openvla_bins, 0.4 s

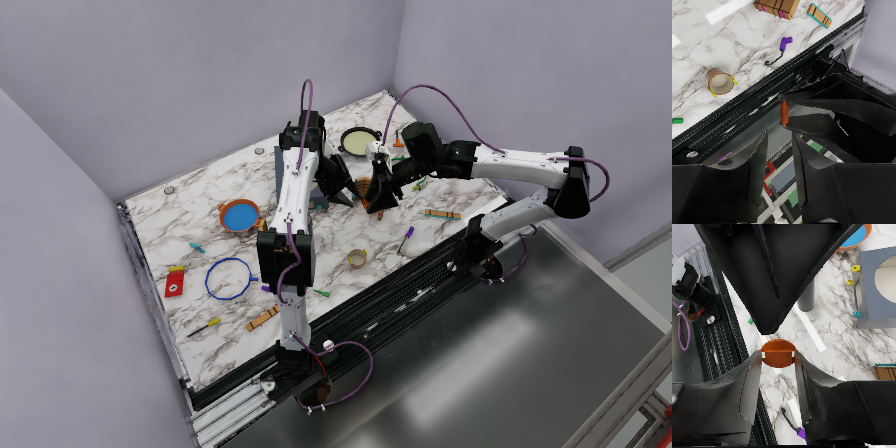R 84 -58 882, -88 43 21, -18 -70 69, 38. L 44 -70 862, 58 28 77, 75 -56 -36, 27. Camera 940, 0 -53 -85

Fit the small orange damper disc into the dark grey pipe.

128 128 128 128 128 128 80 128 128 129 128 127 126 82
